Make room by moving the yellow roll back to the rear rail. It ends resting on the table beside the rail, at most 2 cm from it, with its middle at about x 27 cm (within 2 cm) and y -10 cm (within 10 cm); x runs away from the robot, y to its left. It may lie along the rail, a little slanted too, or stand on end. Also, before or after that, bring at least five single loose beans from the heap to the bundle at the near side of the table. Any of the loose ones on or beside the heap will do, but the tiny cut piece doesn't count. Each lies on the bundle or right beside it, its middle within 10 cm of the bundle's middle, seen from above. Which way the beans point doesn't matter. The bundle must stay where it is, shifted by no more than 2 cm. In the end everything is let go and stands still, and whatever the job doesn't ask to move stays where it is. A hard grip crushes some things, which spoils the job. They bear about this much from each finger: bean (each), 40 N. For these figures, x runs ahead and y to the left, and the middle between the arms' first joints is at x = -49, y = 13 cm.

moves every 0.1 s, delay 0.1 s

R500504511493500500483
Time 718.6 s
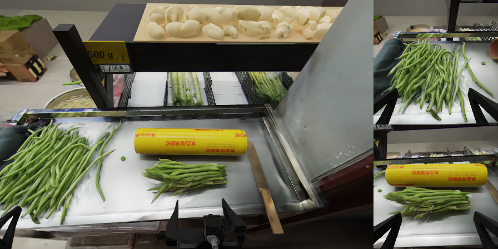C552 R510598271496535594600501504099e526626164 L399600267497535594600501503099e389626157

R497508522486500500483
R497504535485501500471
R496508536483500499480
R493513536481500500469
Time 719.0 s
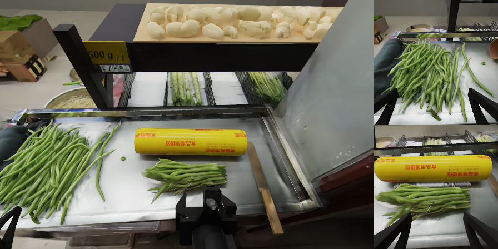C552 R511601280498555583600501502059e525623179 L399600267497535594600501503099e389626157

R494514535481500500480
R493515537481500500467
R495516536482500499478
R495513526488499500489
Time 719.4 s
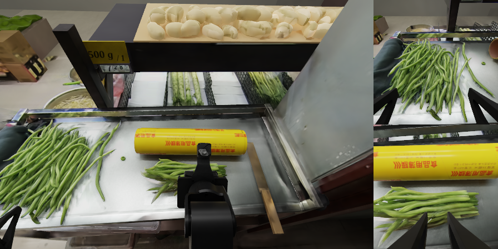C552 R510605291499572569600501501020e524618195 L399600267497535594600501503099e389626157

R495513520490499500500
R495515517490499500500
R494512519491499500500
R495508516493499500500
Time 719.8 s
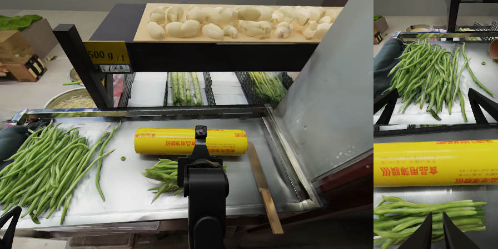C552 R510609300500582558600501500014e523613205 L399600267497535594600501503099e389626157

R495508512494499500500
R495507506496499500500
R495505506
R495505507497499500500e504493508
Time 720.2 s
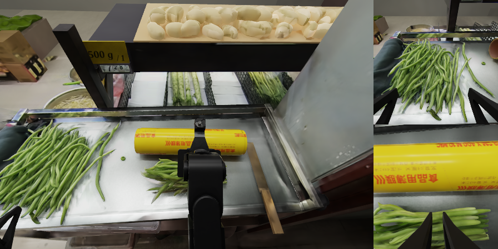C552 R510611303500584554600501500014e523610209 L399600267497535594600501503099e389626157

R495505509496499500500e504492510
R497503509497498499500
R502504508497500499500
R502505506
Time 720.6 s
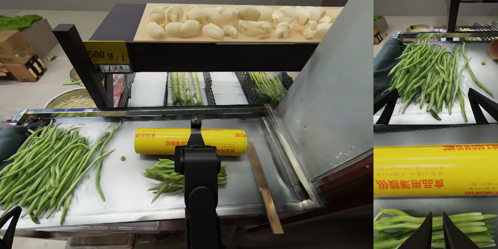C552 R508612306499586551600501500014e523608212 L399600267497535594600501503099e389626157

R501503504
R501502501
hold
hold
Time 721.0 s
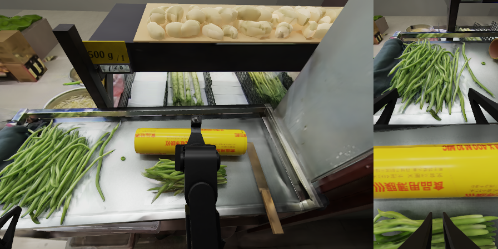C552 R508613306499587550600501500014e523608213 L399600267497535594600501503099e389626157

R502501501
R502500501
R502499501
hold
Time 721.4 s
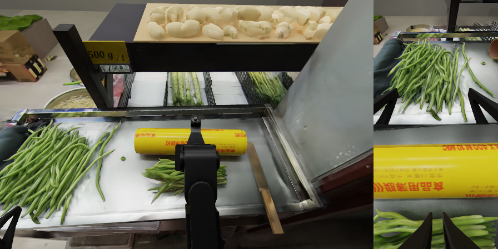C552 R508613307500587550600500500014e523607213 L399600267497535594600501503099e389626157

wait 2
R500506502499500500500
R500512504498500500500
R500518505496500500500
R500520505496500500500
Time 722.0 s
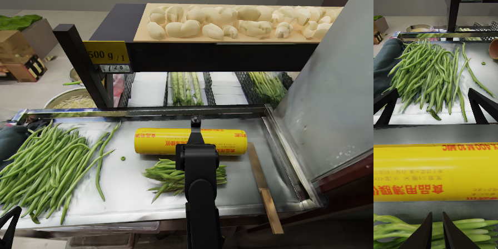C552 R508617308500588548600500500014e523607214 L399600267497535594600501503099e389626157

R499517507
R498515507
R498511510
R497508512501499501500
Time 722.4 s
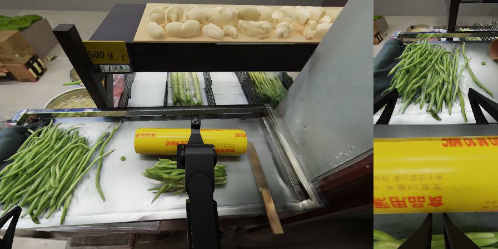C552 R509621311501588547600499500014e523606215 L399600267497535594600501503099e389626157

R497509513502499501500
R500500500500500500500
R500500500500500500500
R498490509508499500500
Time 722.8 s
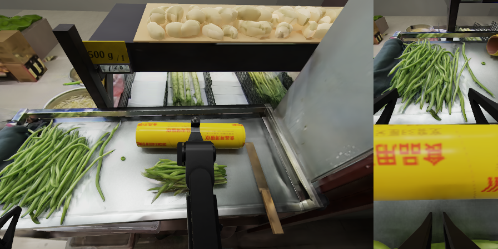C552 R509622313500588547600500501014e523604217 L399600267497535594600501503099e389626157

R499496501
R499498499
R499498499
R499498499
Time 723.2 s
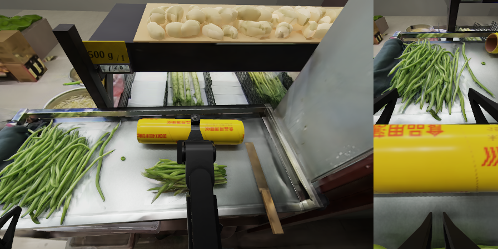C552 R509621315500586551600499501014e523604216 L399600267497535594600501503099e389626157

R499497499
R499496500
R499498500
hold
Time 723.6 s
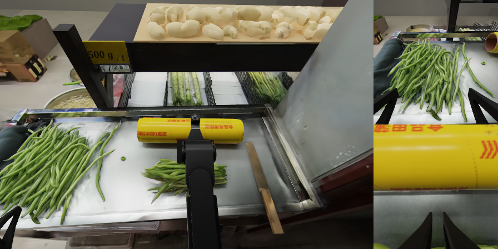C552 R509620315500586552600500501014e523604217 L399600267497535594600501503099e389626157

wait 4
R500504505
R500506511502500501500
R500509514
R501510514500500500500
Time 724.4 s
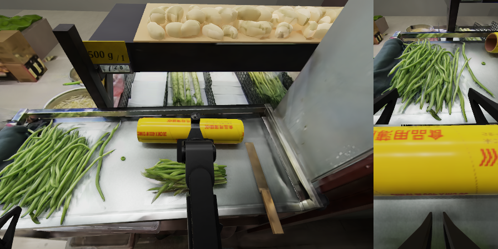C552 R509621318500584554600499501014e523604217 L399600267497535594600501503099e389626157

R500507513
R499507510499500501500
R499505510500500501500
R498503510
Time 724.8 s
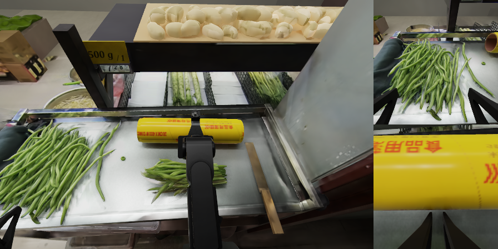C552 R509622322500583556600499501014e523602219 L399600267497535594600501503099e389626157

R498503510500500501500
R497505511501500501500
R497507512500499501500
R496506513500499501500
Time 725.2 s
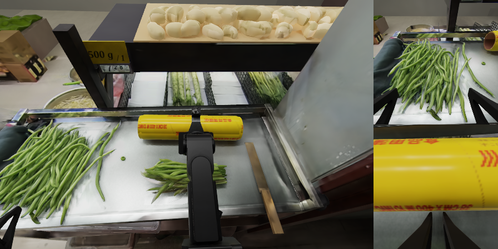C552 R509622326500581559600499501014e523600222 L399600267497535594600501503099e389626157

R497503510
R496503508500499501500
R496505508
R496505508
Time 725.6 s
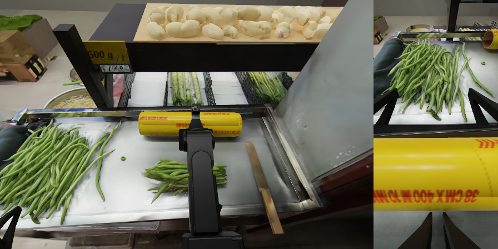C552 R509623330499579561600499502014e523597224 L399600267497535594600501503099e389626157

R496503508500500501500
R495503507
R495505506500499501500
R495504505
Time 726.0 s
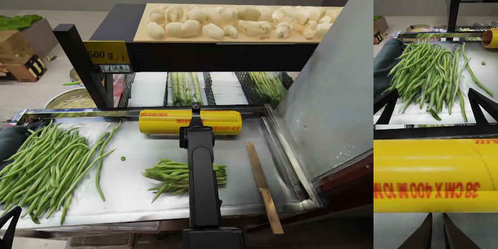C552 R510623332500578562600499502014e523595226 L399600267497535594600501503099e389626157

R495504502
R496504501
R496504501
R496504501
R496504501
R496504501
R496504501
R496495489 L500501501493501500460
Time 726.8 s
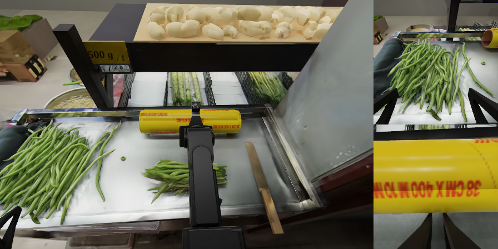C552 R510623333499578563600499502014e523596225 L399600267497535594600501503099e389625159

R496487478 L499502502487501500460
R499475475505500500500 L498492507488502501460
R504470476508500500500 L497492507487502501460
R506476484507500500500 L495494506492501502475
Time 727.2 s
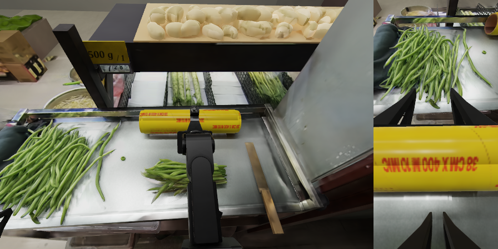C552 R508618323498578563600499504014e524602219 L399601267499555583600501501031e388625166

R512476484509501501500 L497496507491501501492
R515476478509501501500 L498503505485502501500
R513482481507501500500 L497497508492502502500
R514483481507500500507 L497498508491502502500
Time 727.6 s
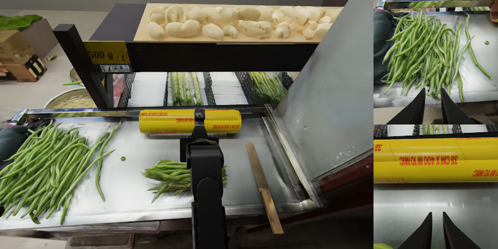C552 R511611316498571570600500503014e526608211 L398600269500566575600501499021e381620176

R515481476508499500507 L498504505485503501500e415453535
R516485479507500500505 L498497509491502501500e406446534
R518491477505499500517 L479500506489503513500
R517491473506498501516 L495506506484505504500
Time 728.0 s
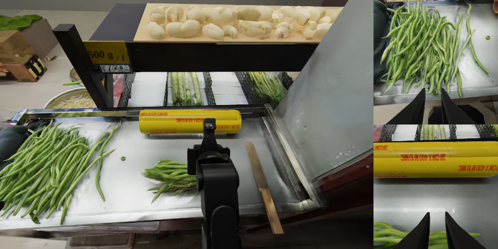C552 R515606309495566575600501506024e530612204 L398601269504577563600497497021e362608185

R517492478505500500508 L496502508490504506500
R519496476504499499516 L488501513492503505500e480463520
R516492474505497500516 L492507515487506502500e485465521
R518493477505499499509 L485505515491503505500
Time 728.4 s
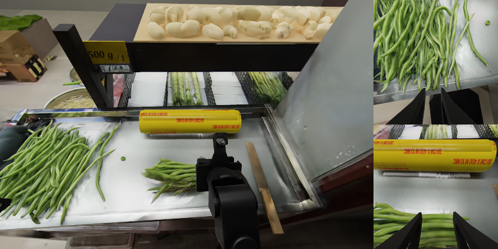C552 R519605299491562578600501510046e535616195 L400603272509588548599497487021e347589195

R519496477504499500516 L481504524501504503500
R516494473505497501515 L486514527504510501500e487483499
R518494478504499499508 L482513520502504500500e486480500
R520496476504500499516 L478514510500499504500
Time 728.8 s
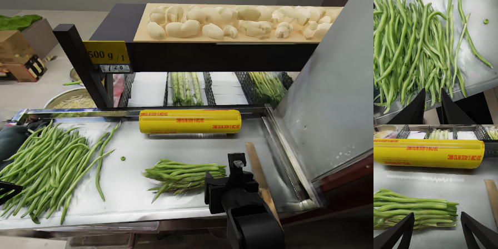C552 R526604288489557581599501513064e541618182 L396607281513587547597498476021e343582198

R516493476506498500516 L490513505
R517496476504499499509 L497515501
R516498481502499499515 L498513500
R511494484504498500514 L499512499e496493501
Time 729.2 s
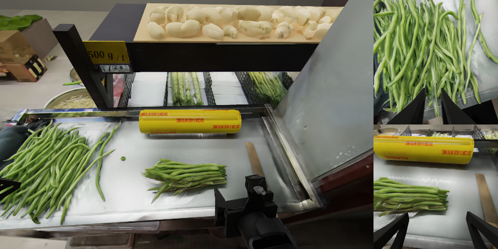C552 R530603280485553583599501516082e545619173 L393608283512586549597500476021e341580198

R513494485504499499508 L499514498e496492501
R512498487 L495511497
R509497491502500500500 L491502502
R505496495 L492500502
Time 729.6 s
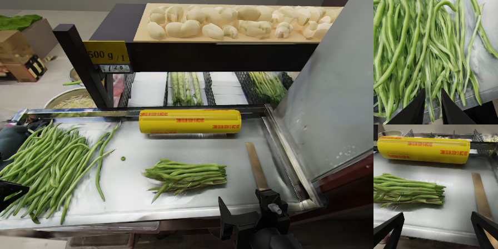C552 R534602275483549586598501519092e548618166 L395614282513587547597500475021e341579198

R507499494500500500508 L493502502
R507497495501500500508 L493504502
R509496494502500499505 L493506501e495493500
R507498493 L494508500e495493500
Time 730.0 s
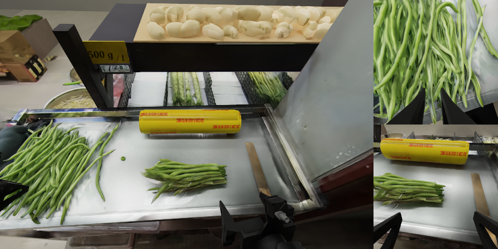C552 R535602273482548586598501520098e549618164 L395614282513587548597499475021e341579198

R507498493 L492507500
R505497496 L492502502
R504497499 L493501501
R503498500 L493501500
